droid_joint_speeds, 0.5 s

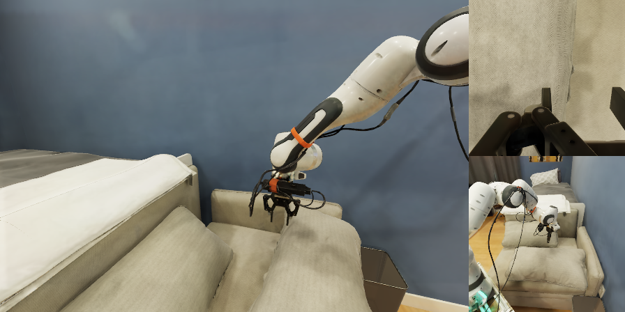R joints 3 47 2 -94 8 138 52, 665 80 291, -5 12 -99, 80 60 3, 57. Camera 186 570 714, 83 -50 -23, -52 -85 -3

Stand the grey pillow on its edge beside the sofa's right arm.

[0.00, -0.01, -0.01, 0.00, 0.01, -0.01, -0.01, 0.36]
